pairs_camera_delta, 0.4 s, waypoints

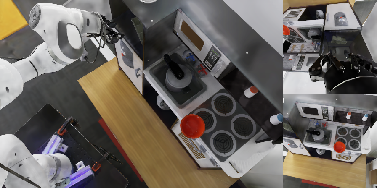R -94 -251 905, 59 -11 80, -53 -80 28, 55. Camera 1056, 0 -31 -95

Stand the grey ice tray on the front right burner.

position x=+25 y=-32 z=+96 rotation rx=+1.2 ry=+0.2 rz=+1.0 grip=-1
